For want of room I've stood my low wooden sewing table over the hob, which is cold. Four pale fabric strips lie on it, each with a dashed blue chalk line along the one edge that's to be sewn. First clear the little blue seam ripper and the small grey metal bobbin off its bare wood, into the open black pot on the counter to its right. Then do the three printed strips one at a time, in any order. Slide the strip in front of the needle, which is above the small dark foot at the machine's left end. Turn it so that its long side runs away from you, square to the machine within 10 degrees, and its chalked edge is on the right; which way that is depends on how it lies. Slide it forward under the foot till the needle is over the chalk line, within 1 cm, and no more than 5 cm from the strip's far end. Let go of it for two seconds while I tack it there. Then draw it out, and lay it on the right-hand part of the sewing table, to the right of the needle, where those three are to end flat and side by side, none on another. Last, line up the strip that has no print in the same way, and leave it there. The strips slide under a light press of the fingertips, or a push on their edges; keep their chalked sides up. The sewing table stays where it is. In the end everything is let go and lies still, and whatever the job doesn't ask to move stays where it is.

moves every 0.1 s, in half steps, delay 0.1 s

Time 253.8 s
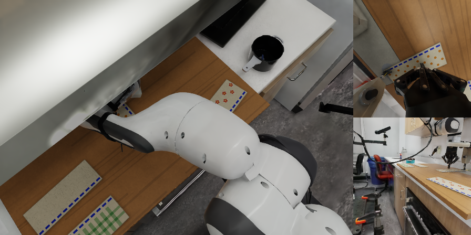C568 R448711344501600499523499403000e534620264

hold
hold
hold
hold
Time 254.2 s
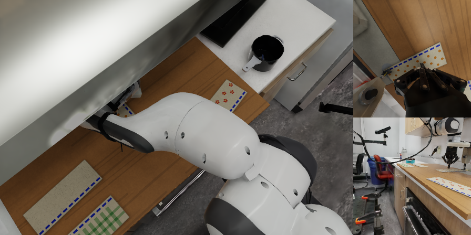C568 R447711344501600499523499403000e534620264

hold
hold
hold
hold
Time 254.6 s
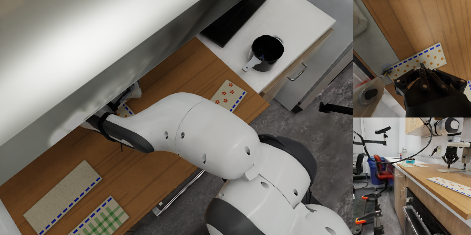C568 R447711344501600499523499403000e534620264

R503508500
R503522500
R502538501
R500552503
R496556507
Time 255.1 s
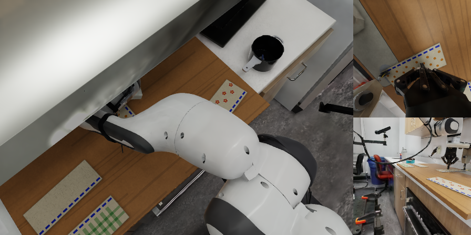C568 R448714343502600498523498403000e533620264

R495558509
R497554510e491520511
R497554510
R497552510
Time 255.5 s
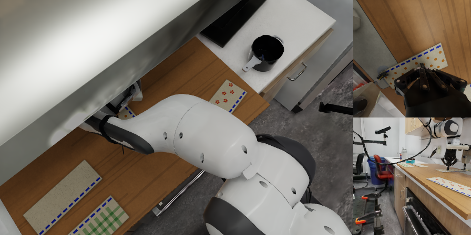C568 R448715343502600498524498403000e533620265

R498550509
R502548504502502501500
R506548500502504501500
R519546487502512501500
R531544476500518500500
R552544463500534500500
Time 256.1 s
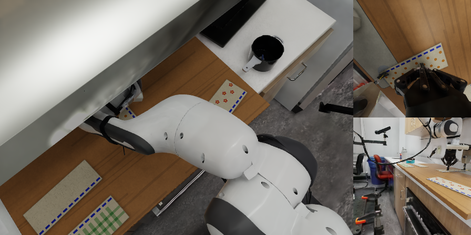C568 R448715343500600499523499403000e534619264

R572542451498544496500
R589542450497552495500
R600540453495556493500
R602538466495560493500
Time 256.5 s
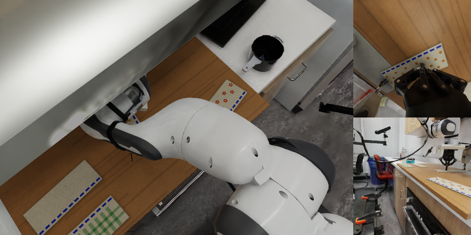C568 R452715340498600500507501400000e537614261

R602540476497560495500
R607544488497572495500e529464478
R623542496498582493500
R621544508498574493500
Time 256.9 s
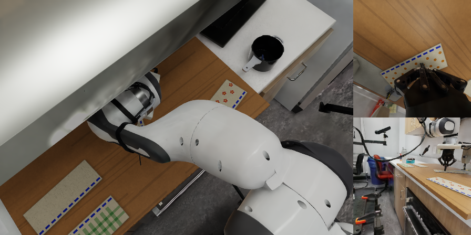C568 R460715338498600500481499402000e541608258

R606546516498566493500
R592540528500562494500
R586540538500560494500
R581544550500560494500
